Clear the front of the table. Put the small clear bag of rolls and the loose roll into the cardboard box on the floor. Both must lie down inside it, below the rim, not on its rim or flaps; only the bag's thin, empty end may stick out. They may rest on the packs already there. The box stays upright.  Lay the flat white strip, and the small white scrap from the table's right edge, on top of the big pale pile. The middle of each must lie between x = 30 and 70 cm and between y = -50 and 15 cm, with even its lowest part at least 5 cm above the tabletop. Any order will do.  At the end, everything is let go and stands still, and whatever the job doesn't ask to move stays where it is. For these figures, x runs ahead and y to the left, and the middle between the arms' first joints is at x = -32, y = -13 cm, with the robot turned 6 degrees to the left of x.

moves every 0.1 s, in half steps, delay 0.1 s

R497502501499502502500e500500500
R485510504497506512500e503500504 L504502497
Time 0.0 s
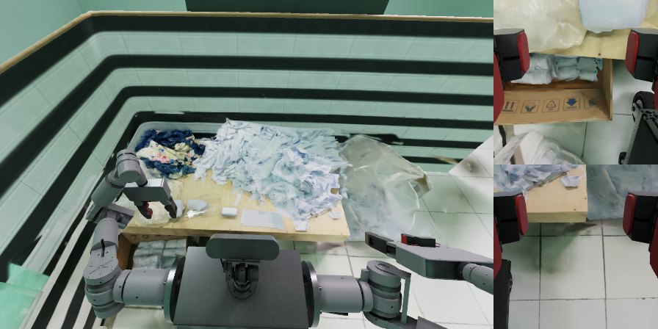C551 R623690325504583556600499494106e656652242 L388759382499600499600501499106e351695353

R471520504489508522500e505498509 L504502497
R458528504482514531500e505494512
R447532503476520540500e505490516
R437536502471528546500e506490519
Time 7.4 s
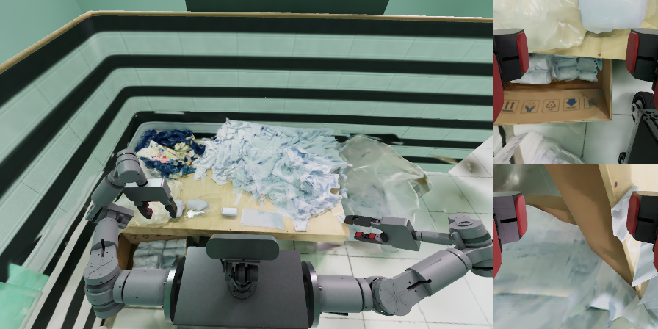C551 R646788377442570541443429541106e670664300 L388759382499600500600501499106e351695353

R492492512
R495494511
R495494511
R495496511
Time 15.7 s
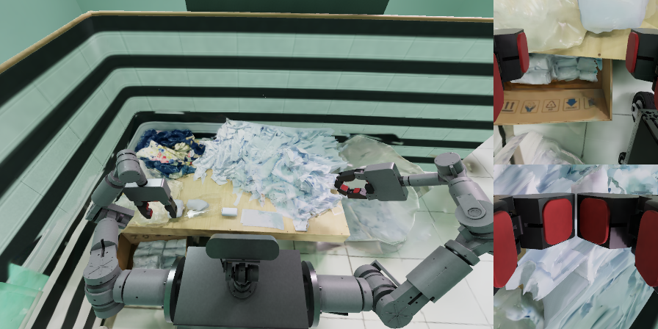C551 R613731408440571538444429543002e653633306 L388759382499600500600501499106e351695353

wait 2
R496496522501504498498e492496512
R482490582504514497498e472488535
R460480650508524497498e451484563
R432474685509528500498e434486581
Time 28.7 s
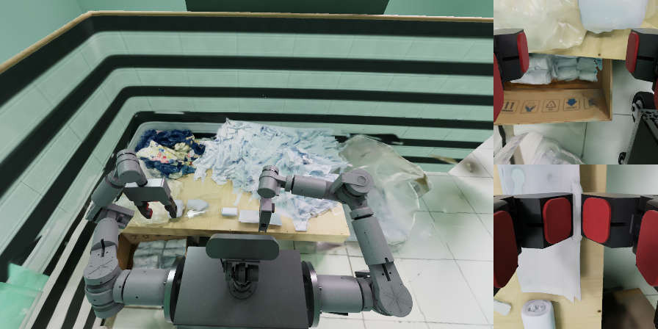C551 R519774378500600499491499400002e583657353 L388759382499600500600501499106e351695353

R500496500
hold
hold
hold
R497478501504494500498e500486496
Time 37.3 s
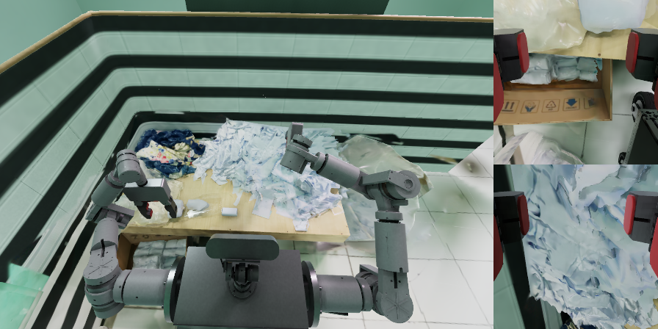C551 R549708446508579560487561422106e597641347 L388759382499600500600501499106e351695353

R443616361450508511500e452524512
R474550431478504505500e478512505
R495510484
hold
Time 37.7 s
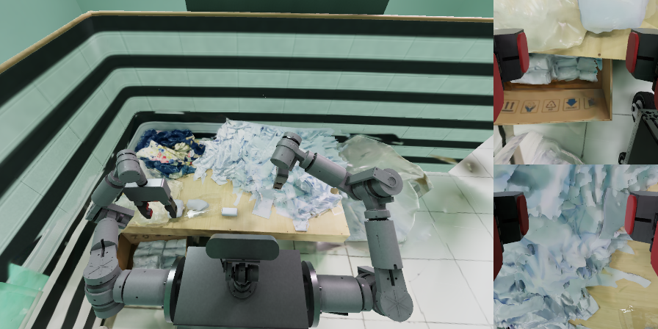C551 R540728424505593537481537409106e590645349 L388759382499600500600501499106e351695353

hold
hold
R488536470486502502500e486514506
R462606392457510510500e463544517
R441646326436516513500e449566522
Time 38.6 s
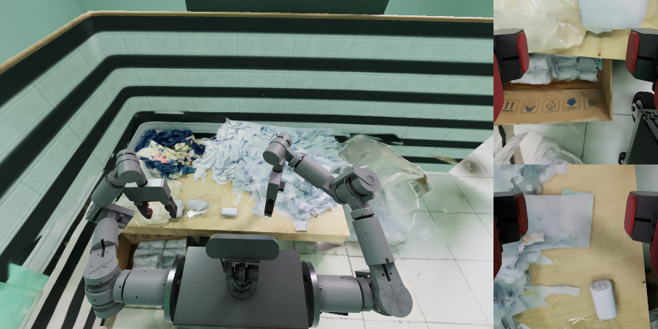C551 R530751395500600499471499404106e581656353 L388759382499600500600501499106e351695353

hold
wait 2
R479542498501504498500e485522504
R433616492501508498500e458564508
R419632483e451574505
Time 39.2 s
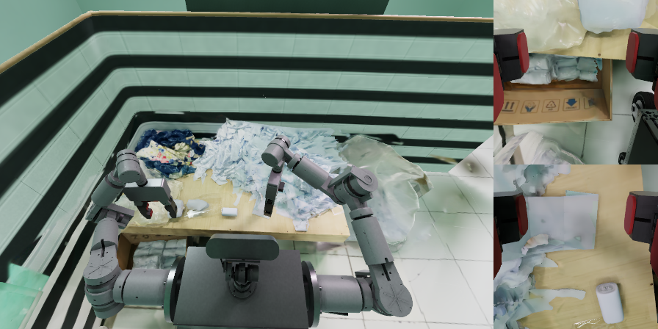C551 R528757396501600500468500405106e579659353 L388759382499600500600501499106e351695353

R455570487e475540501
R487518496
hold
hold
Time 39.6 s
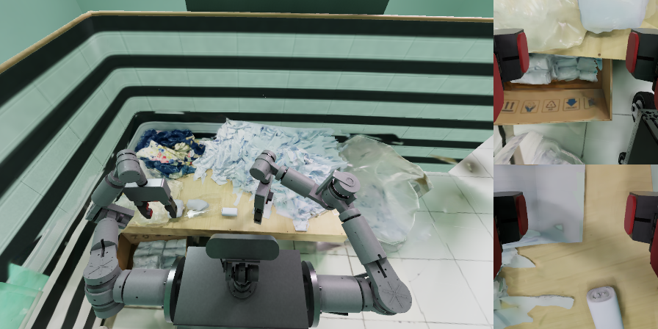C551 R519771393500600500467500405106e573667353 L388759382499600500600501499106e351695353

hold
R503506499499502502488
R503514499499502502488
R502518501
R500518500500500500485
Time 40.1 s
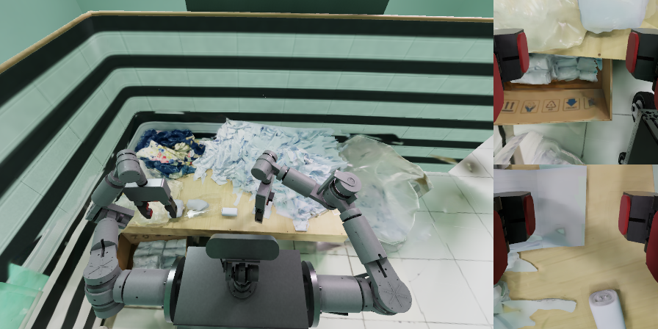C551 R520772394500600499467499406093e574668354 L388759382499600500600501499106e351695353

R500516500500502500481
R500516500500502500508
R498518499500500500483
R500520500500500500509
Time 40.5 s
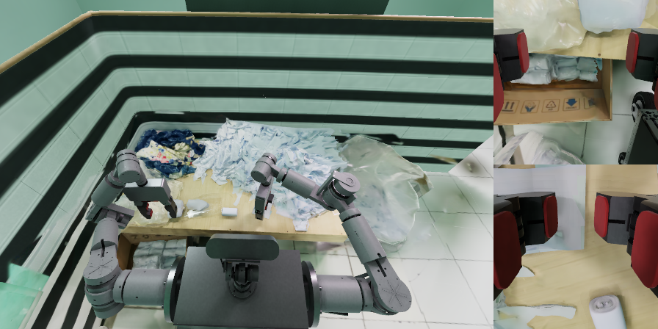C551 R519775393500600499466499406058e575670354 L388759382499600500600501499106e351695353

R500516500500500500487e509518504
R500512500500500500488
R500510500500500500508
R500508500500500500484
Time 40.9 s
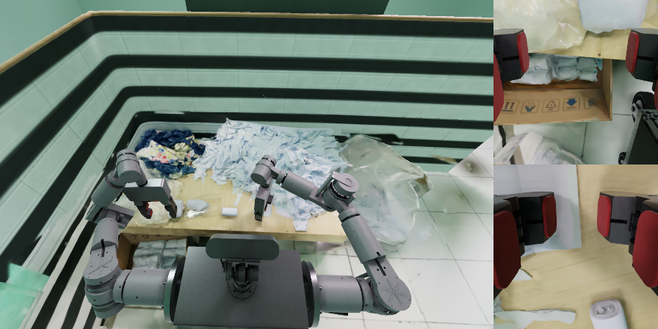C551 R519778394500600499466499406032e575672355 L388759382499600500600501499106e351695353

R500508500502500501511
R500508500500500500485
R499508502500502500491
R500508500500500500505
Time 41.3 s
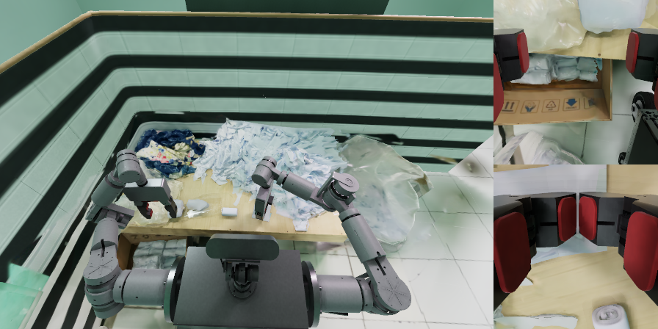C551 R520780394500600500465500406013e576673355 L388759382499600500600501499106e351695353

R500508500500500500492
R498510499500500500486
R498504499
R500502500
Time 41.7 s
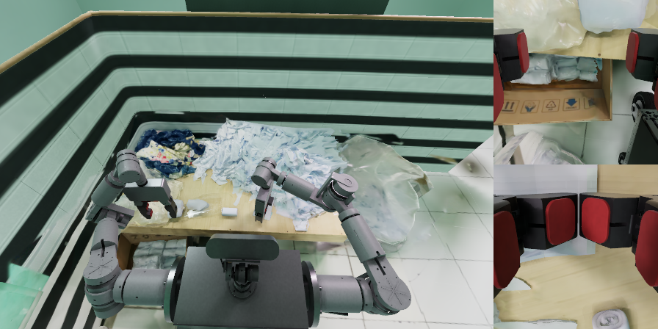C551 R520782393500600499465499406002e576674355 L388759382499600500600501499106e351695353

R500498500e504510502
R500494500
R501488503
R503482504
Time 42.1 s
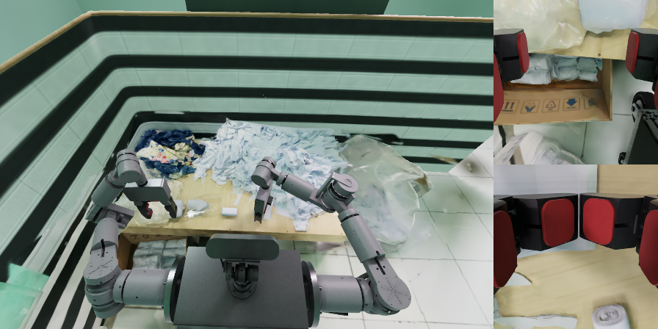C551 R519781394499600499465499406002e575675355 L388759382499600500600501499106e351695353

R500478504
R500478504
R502478505
R500478504
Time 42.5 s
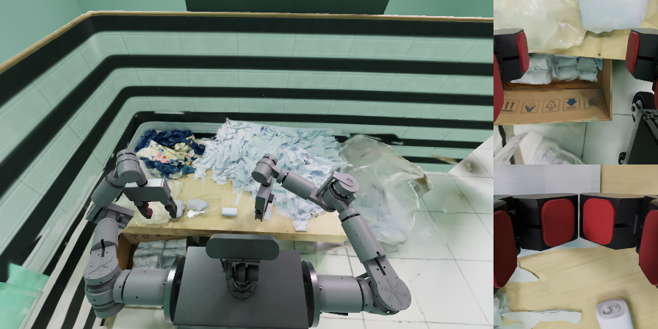C551 R520777395500600500465500406002e575673355 L388759382499600500600501499106e351695353

R500478504
R501478503
R501488503
hold
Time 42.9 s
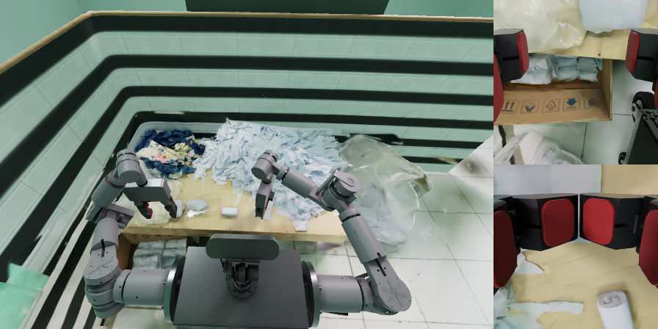C551 R520773396500600500465500406002e574671354 L388759382499600500600501499106e351695353

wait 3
R500512500
R500524500
R500518500
R500518500
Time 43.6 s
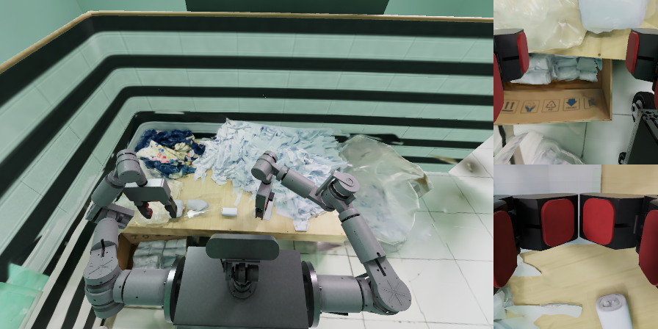C551 R520775395500600499466499406002e574672354 L388759382499600500600501499106e351695353

R501524503
R501516503
R500512500
R500516500
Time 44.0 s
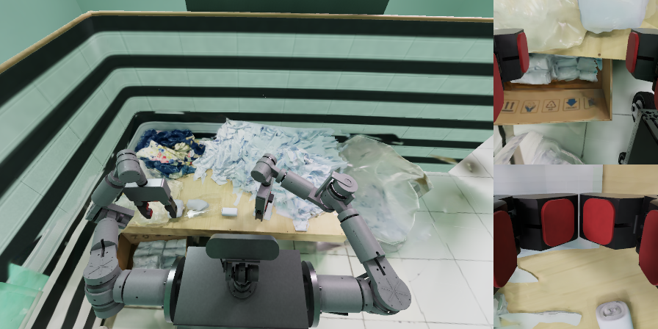C551 R520778395500600499466499406002e574674354 L388759382499600500600501499106e351695353

R501518503
R499516502
R495508491
R490502480
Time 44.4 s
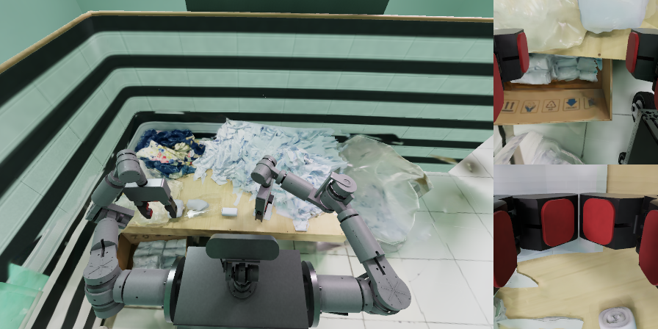C551 R520781396500600500466500406002e574675355 L388759382499600500600501499106e351695353

R488500474
R488500474
R488500474e507514504
R487500476e505514503
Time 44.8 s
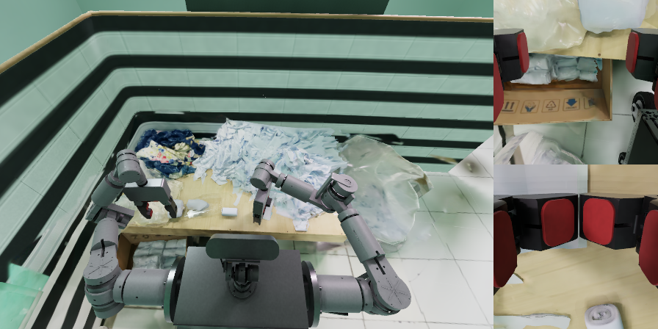C551 R517781391500600500466500406002e575676355 L388759382499600500600501499106e351695353

R489502477
R490502475
R488500474
R488500474
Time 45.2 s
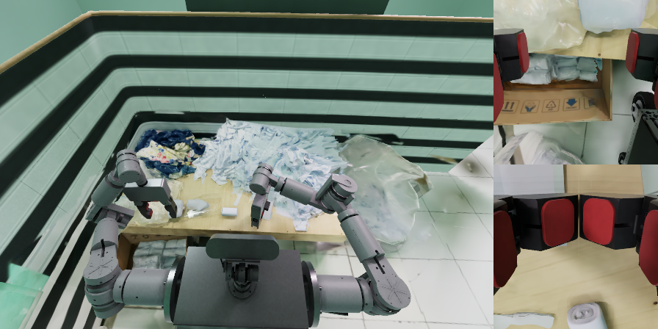C551 R515781386500600500466500406002e576678355 L388759382499600500600501499106e351695353

R494488486
R499478497
R502478501500484500499
R502480501500468500499
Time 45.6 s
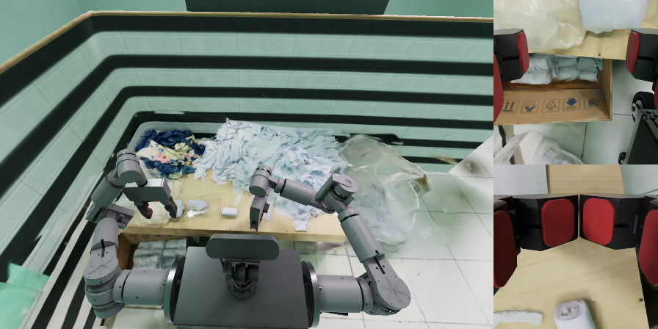C551 R514779383500600499468499405002e575677355 L388759382499600500600501499106e351695353

R502482501500464500499
R503484504500464500499
R505484504500464500517
R506484505500464500517
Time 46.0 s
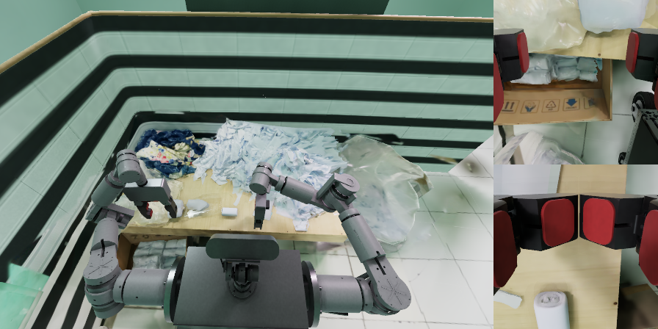C551 R514776383500600500493500400002e576674355 L388759382499600500600501499106e351695353

R506484505500464500534
R506486505500464500514
R508488506500464500521
R510488507500464500529
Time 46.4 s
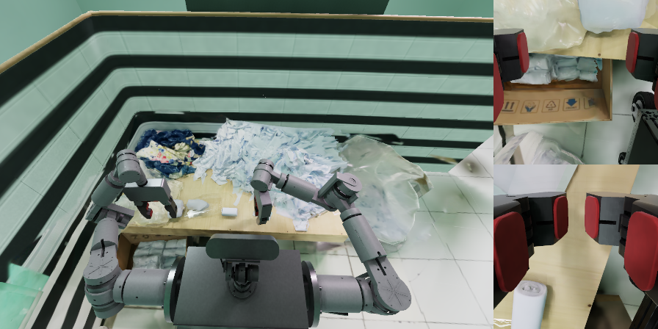C551 R515773385500600500520500402042e576672355 L388759382499600500600501499106e351695353

R509488509500464500521
R509490509500464500525
R509490509500464500522
R511490510500464500518
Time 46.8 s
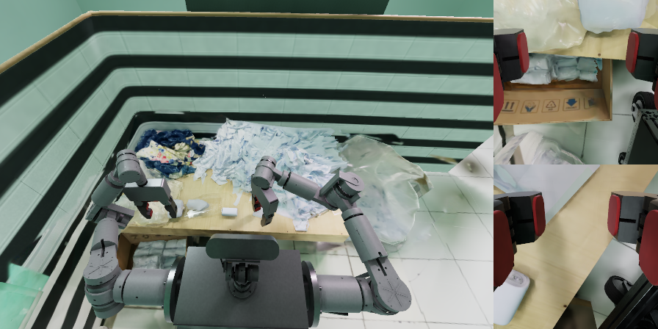C551 R517770386500600500546500411082e577671355 L388759382499600500600501499106e351695353

R511492510500462500523
R513492511500462500517
R513494511500466500507
R513494511500470500500
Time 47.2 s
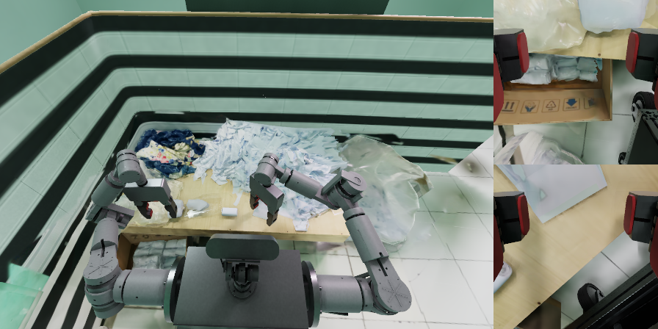C551 R519769388500600500568500427106e578670355 L388759382499600500600501499106e351695353

R508496506500478500500
R508498506500480500500
R508498506500480500500
R507498508500480500500
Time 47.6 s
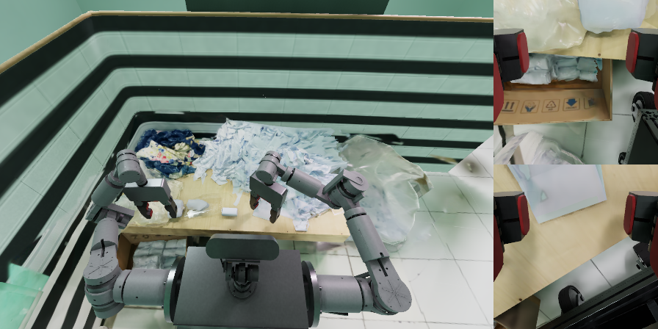C551 R521768390499600500580500440106e580669355 L388759382499600500600501499106e351695353

R506498505500484500500
R506498505500488500500
R506498505500486500500
R506500505500486500500
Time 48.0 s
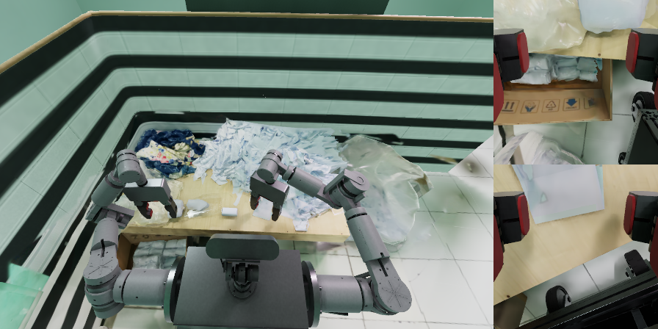C551 R522767391499600500586500448106e580669355 L388759382499600500600501499106e351695353

R506500505500488500500
R505500504500490500500
R505500504500490500500
hold
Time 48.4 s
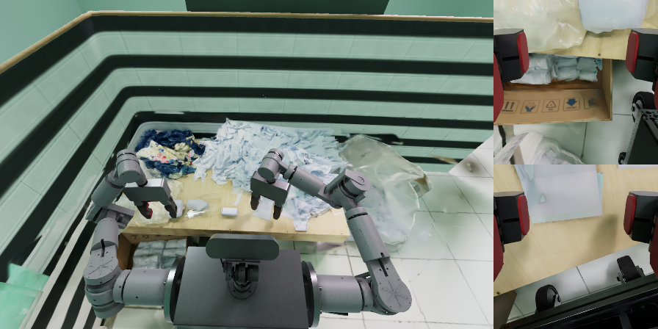C551 R524767392499600500591500458106e581669356 L388759382499600500600501499106e351695353

R502500501500496500500
R503500504500494500500
R505498504500492500500
R505500504500492500500
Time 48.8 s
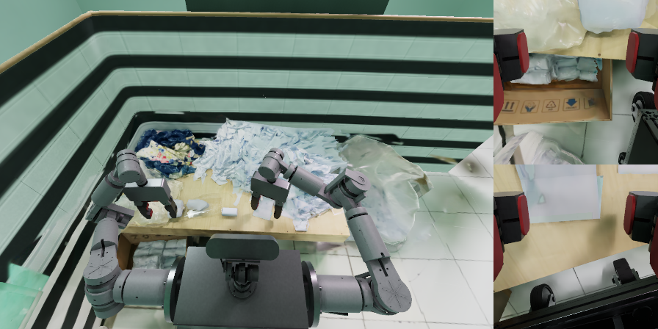C551 R524767392499600500592501462106e581669356 L388759382499600500600501499106e351695353

R503500504500492500500
R504500502500492500500
R504500502500494500500
R505500504500494500500
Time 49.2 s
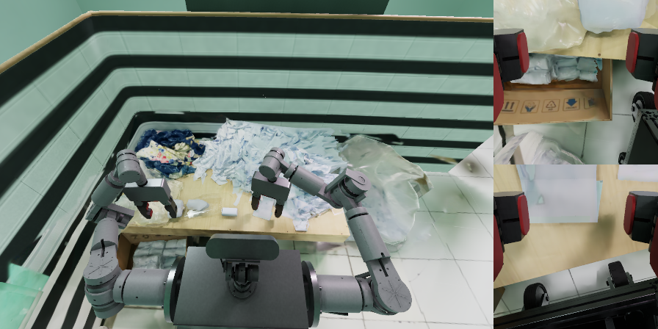C551 R525767393499600499594501467106e581669356 L388759382499600500600501499106e351695353

R505500504500492500500
R503500504500492500500
hold
hold
